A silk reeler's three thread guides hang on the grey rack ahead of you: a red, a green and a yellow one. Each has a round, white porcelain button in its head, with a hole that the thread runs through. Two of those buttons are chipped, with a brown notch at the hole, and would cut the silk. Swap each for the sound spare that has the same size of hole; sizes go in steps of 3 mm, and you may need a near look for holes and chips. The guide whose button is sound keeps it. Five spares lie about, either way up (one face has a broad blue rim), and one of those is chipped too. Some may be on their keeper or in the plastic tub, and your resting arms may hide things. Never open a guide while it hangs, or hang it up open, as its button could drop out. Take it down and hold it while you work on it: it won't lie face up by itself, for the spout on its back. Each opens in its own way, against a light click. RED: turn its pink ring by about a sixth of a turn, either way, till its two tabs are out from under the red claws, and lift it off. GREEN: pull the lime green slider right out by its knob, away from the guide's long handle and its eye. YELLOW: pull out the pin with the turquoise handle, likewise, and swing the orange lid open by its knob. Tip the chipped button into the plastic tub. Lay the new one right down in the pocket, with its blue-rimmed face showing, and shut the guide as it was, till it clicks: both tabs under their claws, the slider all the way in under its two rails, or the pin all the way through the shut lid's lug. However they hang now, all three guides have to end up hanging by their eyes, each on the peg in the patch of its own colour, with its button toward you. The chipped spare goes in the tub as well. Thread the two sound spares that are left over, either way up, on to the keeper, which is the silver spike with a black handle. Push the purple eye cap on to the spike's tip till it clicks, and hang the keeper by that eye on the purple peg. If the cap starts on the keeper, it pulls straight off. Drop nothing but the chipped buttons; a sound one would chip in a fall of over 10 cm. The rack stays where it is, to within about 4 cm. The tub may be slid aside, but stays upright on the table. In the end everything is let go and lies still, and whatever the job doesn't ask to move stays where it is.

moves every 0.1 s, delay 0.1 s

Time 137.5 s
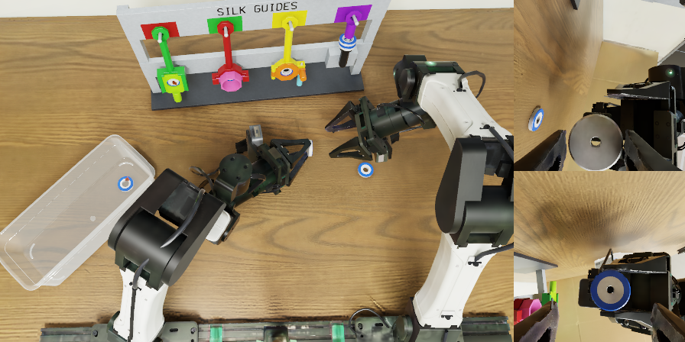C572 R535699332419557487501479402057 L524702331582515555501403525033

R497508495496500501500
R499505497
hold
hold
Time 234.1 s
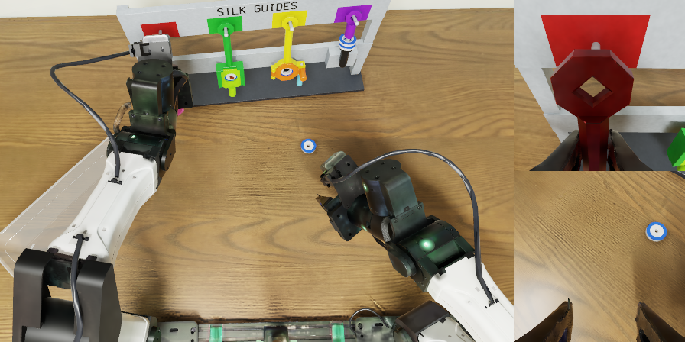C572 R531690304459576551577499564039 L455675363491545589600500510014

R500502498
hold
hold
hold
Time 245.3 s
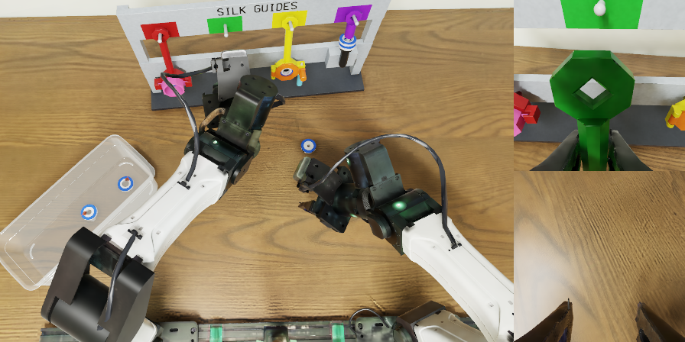C572 R522700305444578528544500590039 L485680349484556581598502518013

R490492505503495503500 L503528471472464463490
R491492505503496503500 L509535476471461460490
R491492505502496503500 L513548472466461459490
R491492505502496503500 L513553469463461460490
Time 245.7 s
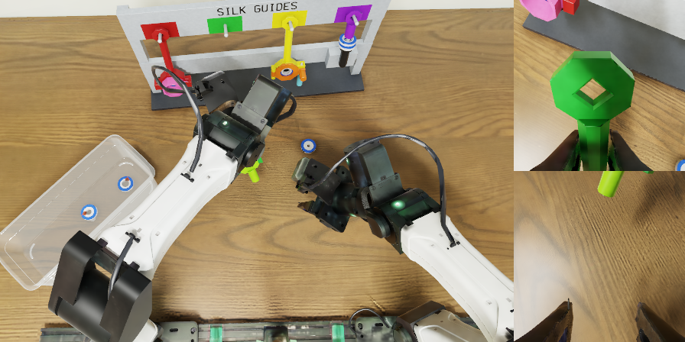C572 R521700305444578527543499590039 L484688335482586548584488553013

R492493505502497503500 L513550469463464462490
R494495503501498502500 L516546469464467464490
R497497501 L516538473468473470490
L515534475471478474490
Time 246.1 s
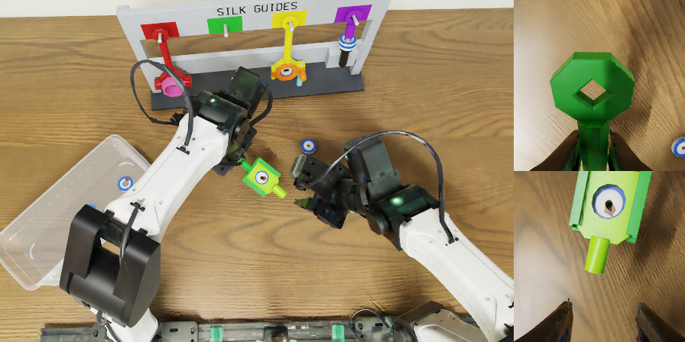C572 R519698307441576527541499591039 L485700326502599514555487583013

L512529478476484481490
L509525481480488486490
L506520486485492491490
L503517491489495494490
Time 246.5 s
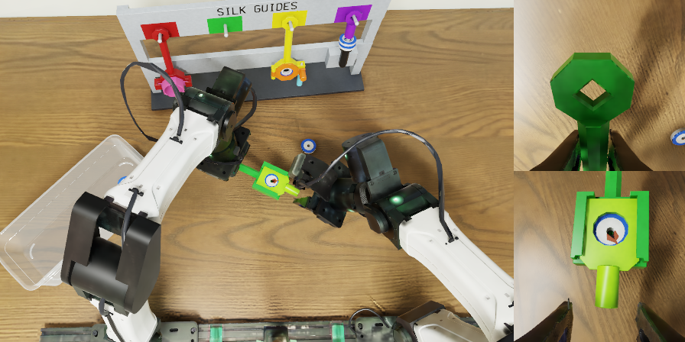C572 R519698307441576527540499591039 L488704322516599501542492590013

L501516493491497497490
L500516494491498498490
L499516495492498498490
L499516495492498499490
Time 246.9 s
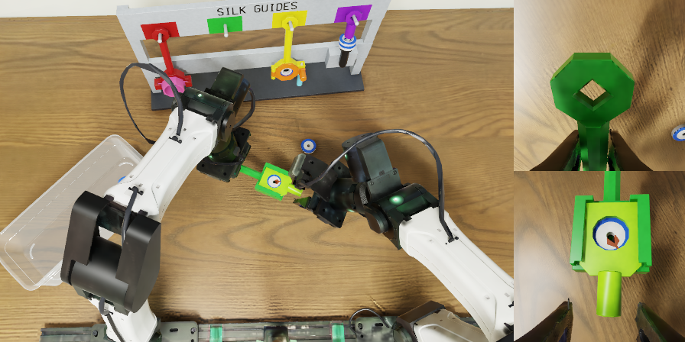C572 R519698307441576527540499591039 L488705321518598498541494591013

L499511496494498499490
L500506497496499499490
L500502499
hold
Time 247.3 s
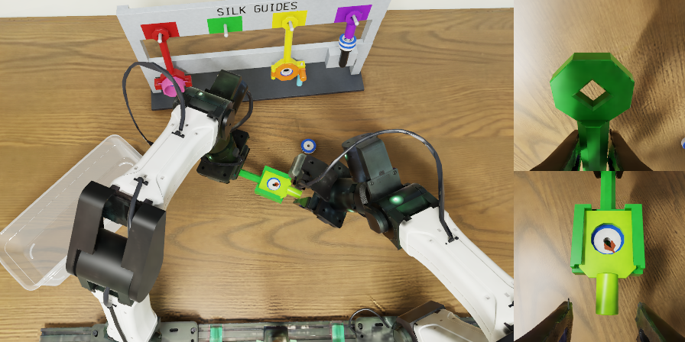C572 R519698307441576527540499591039 L488707321520598493540498592013

hold
hold
hold
R497505502
R494510503
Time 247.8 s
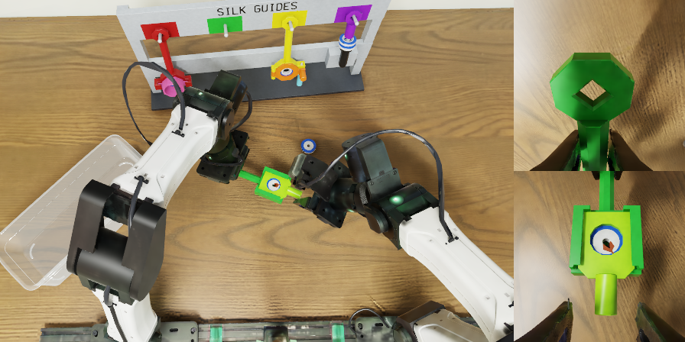C572 R519698306441576527540499592039 L488708320520598493540499592013

R492512505
R494513505500501499500
R498511502
R501508501
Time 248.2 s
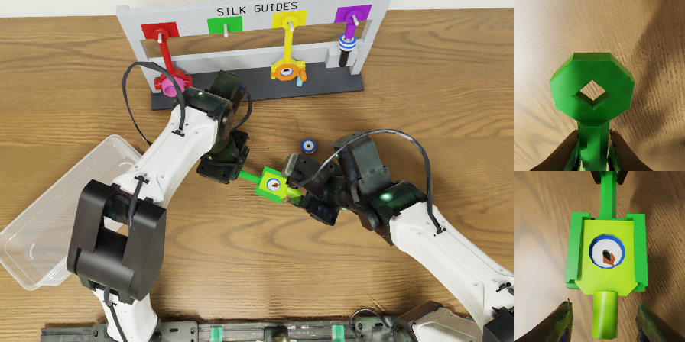C572 R516701308441576526538499592039 L488708320520598492539499592013

R502505500
R502504500
R502505500
R502505500
R502505498
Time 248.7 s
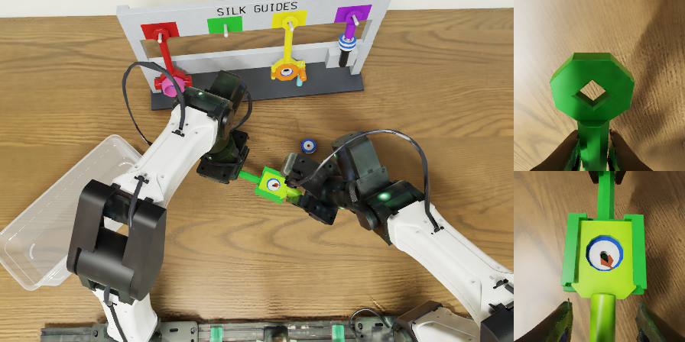C572 R516701309441576527539498592039 L488708320520598492539499592013

R502505497
R502505497
R502505497
R502503498
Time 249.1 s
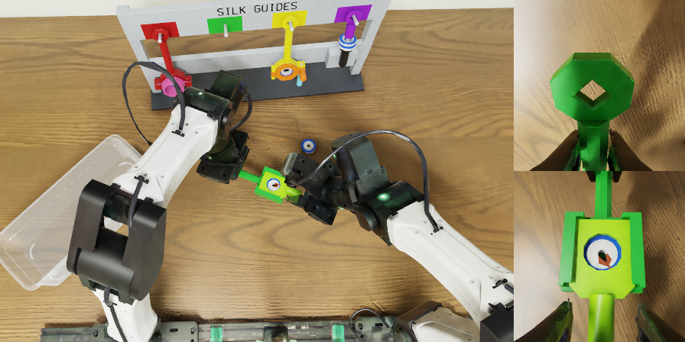C572 R516702308441576527540498592039 L488708320520598493539499592013

R501502499
hold
hold
R500500500500500500461
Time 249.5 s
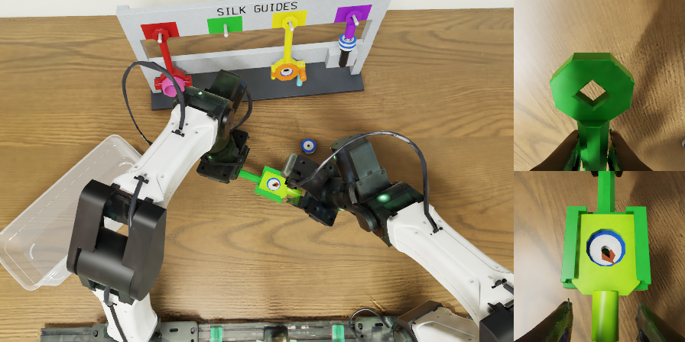C572 R517702308442577527540499592039 L488708321520598493539499592013

R500500500500500500461
R500500500500500500485
R500500500500500500485
R500500500500500500485
R505502500499501499490 L495501502501499502490
R509505499498502497490 L491502504502499504490
R513508498498503496490 L485502506503498506490
R516511497497503495490 L480503508504497508490
R518513496497504494490 L476503510504496510490
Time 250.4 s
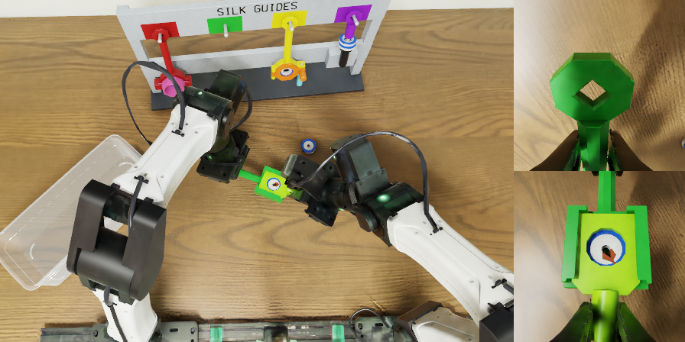C572 R517702308442577527540499592015 L488708321519598493539499592013

R520514496497505493490 L472503511504496511490
R520508494498503495490 L487502506503498506490
R522503492499501497490 L500500500501501502490
R528499489500500499490 L505500498501501499490
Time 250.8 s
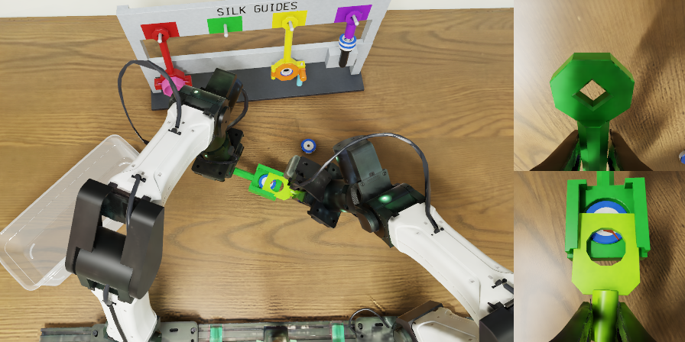C572 R520704307443578526542500591015 L484708322514599495538499593013

R528495488502499500490 L511498495499502496490
R527493488503497502490 L515498493498502494490
R523491487503495503490 L518497492498503493490
R516490490504495504490 L515497494499502495490
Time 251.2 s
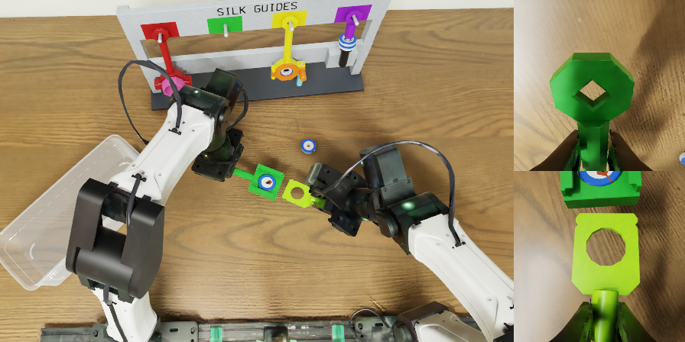C572 R530705303446580526544501590015 L485708322516599494538499593013

R511490493504495504490 L512498495499502496490
R505492495503496503490 L510498495500502497490
R502493497503496502490 L509498496500502497490
R500493497503497502490 L508498496
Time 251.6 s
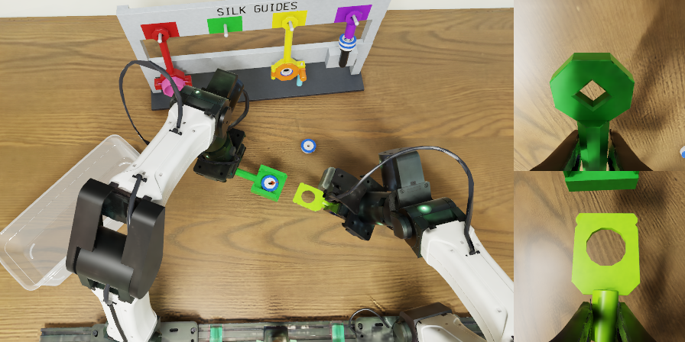C572 R533704302444579526542500591015 L486708321518598493538499592013

R500493498502498502490 L508499496
R500493498502498502490 L507499496
R500494499501499502490 L504499497
R499494500 L501499498
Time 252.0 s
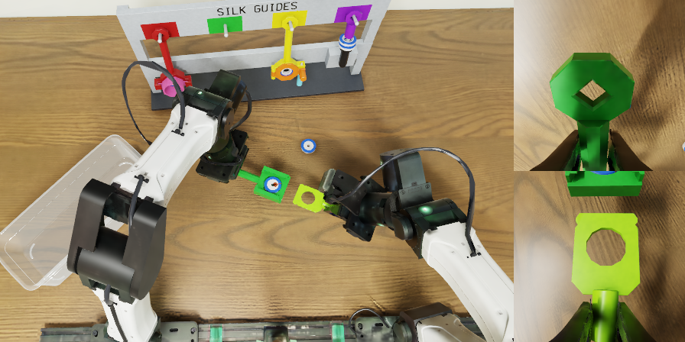C572 R533703301443578526541499591015 L488708321519598493539499592013

R499496500
R500497500
R500498501
hold
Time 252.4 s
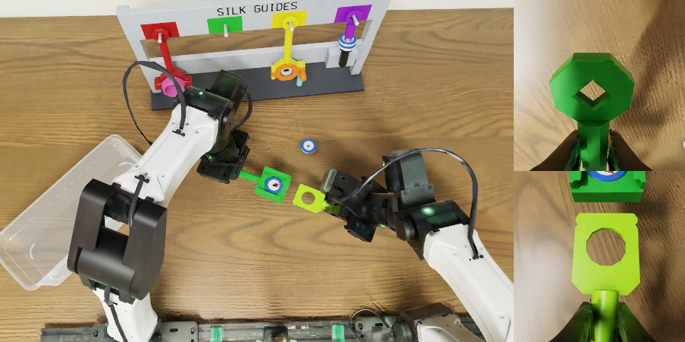C572 R533702301442577526540499591015 L488708320520598492540499592013

hold
hold
hold
hold
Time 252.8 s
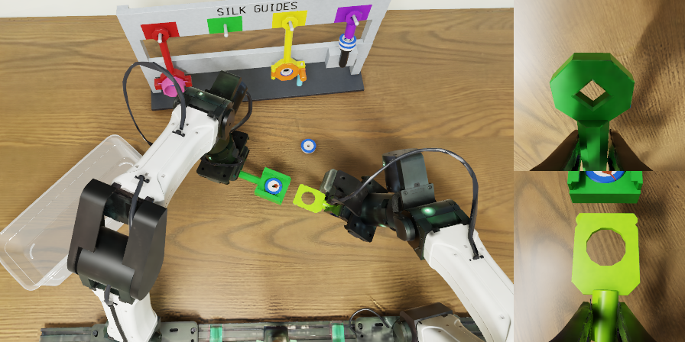C572 R533702301442577526540499592015 L488708320519598492540500592013

hold
hold
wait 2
R500502498500504499490 L491496500501498501490
R500505496499508499490 L482491500501497502490
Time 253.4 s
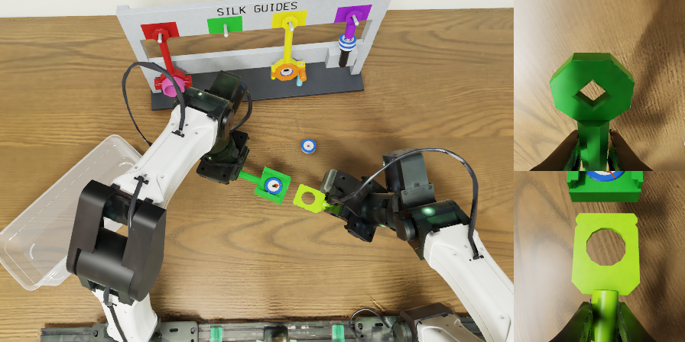C572 R533702301442577526541499591015 L488708320520598492540499592014

R504514490497520497490 L463479499503496504490
R507525481494530495490 L444470499505494506490
R512532478491539494490 L431466497506493508490
R516534481490545494490 L426466497507493510490
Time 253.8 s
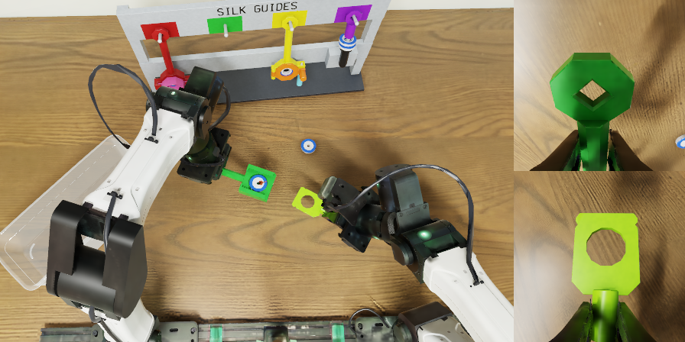C572 R532706296449578536557498582015 L475698319519598498533495594014

R518538488491542494490 L424471496506494511490
R519540493494536495490 L422475495506494512490
R517537498496526495490 L420478494506495512490
R515534497496517495490 L419478493505495512490
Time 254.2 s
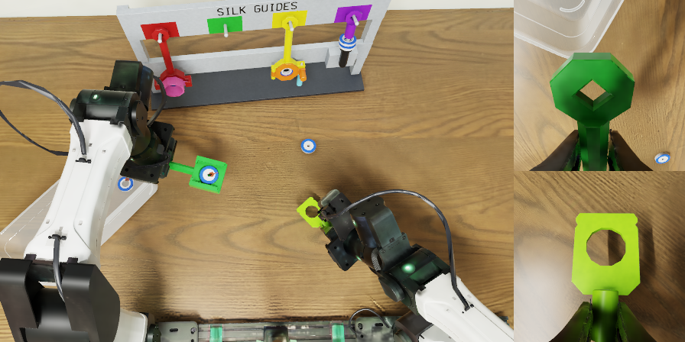C572 R534715293464582545579501561015 L450687318510599509523489597014

R512527498498510496490 L419480492504495512490
R509522496498506497490 L419480494505496512490
R508516495498504497490 L418478496506496512490
R507512495499503497490 L417478496507496512490
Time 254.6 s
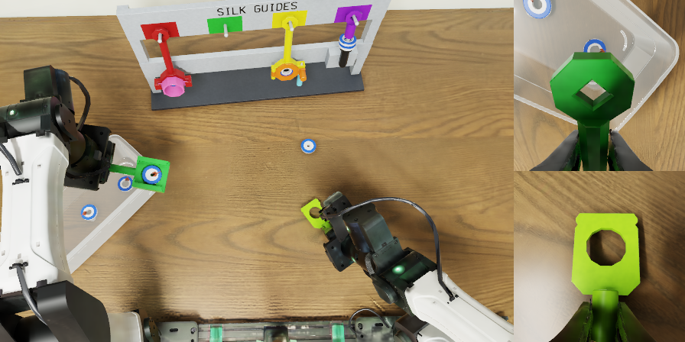C572 R535721293468583546583502555015 L424682315500599515514485598014

R506509496499502497490 L417482495507496513490
R506509496499502497490 L417487495506496513490
R506508496499502497490 L434484496510497519490
R506508496499502497490 L452483496513499525490
